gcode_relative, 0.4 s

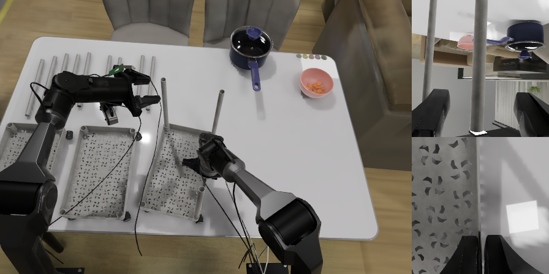R 343 -58 58, 12 -2 -99, -15 -99 0, 2. L 485 119 268, 43 -77 -47, 88 48 1, 50. Camera -3 -2 919, 48 -4 -88, 5 -100 8

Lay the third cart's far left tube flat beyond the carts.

T1 G91 G1 X0.0 Y0.0 Z0.0 A0.0 B0.0 C0.0 S0.0
T2 G91 G1 X8.8 Y-19.6 Z1.0 A-0.1 B0.0 C0.0 S50.7
